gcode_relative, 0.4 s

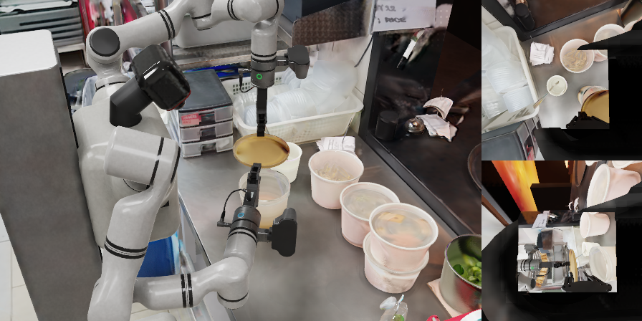R 263 -53 192, 49 87 0, 0 0 -100, 30. L 332 92 201, 0 0 -100, -34 -94 0, 3. Camera -107 -926 932, 29 75 -59, 94 -35 1

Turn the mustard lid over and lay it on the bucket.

T1 G91 G1 X8.2 Y18.1 Z0.1 A0.4 B0.0 C0.0 S29.8
T2 G91 G1 X0.0 Y0.0 Z0.0 A0.0 B0.0 C0.0 S0.0
